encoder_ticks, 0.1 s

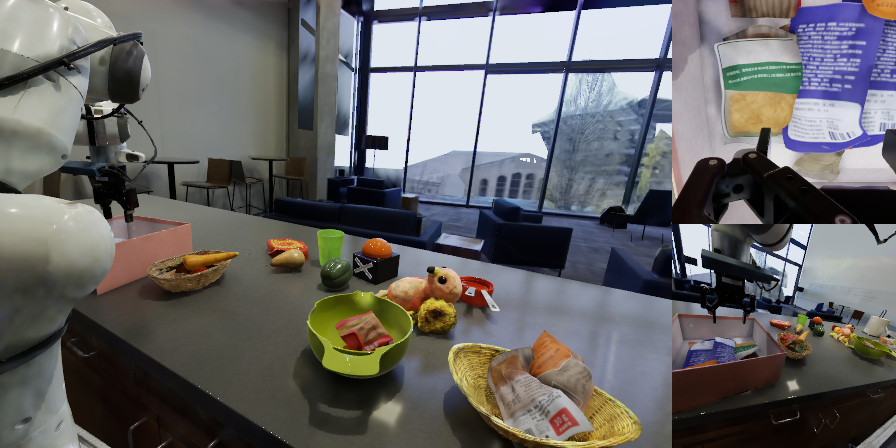R joints 29 31 25 -87 -16 118 52, 470 523 140, 4 1 -100, -8 100 1, 82. Camera -127 -444 382, 89 39 -23, 41 -91 4
2374,2403,2330,1057,1871,3388,2635,82

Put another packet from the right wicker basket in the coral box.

2300,2265,2348,897,1932,3398,2552,82
